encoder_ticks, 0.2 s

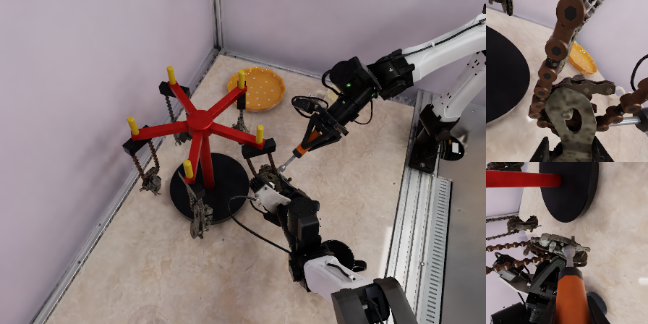R joints 34 82 56 -14 -18 77, 307 -125 177, 42 66 -62, -36 -50 -79, 24. L joints -51 115 57 43 1 -40, 346 -25 119, 60 -76 -26, -49 -60 63, 35. Camera 242 413 885, 23 -50 -83, -91 -41 0
2440,2977,2680,1887,1847,2925,24,1470,3360,2697,2539,2058,1592,35

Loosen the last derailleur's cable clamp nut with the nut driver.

2447,2997,2684,1910,1850,3026,0,1470,3360,2697,2539,2058,1592,0
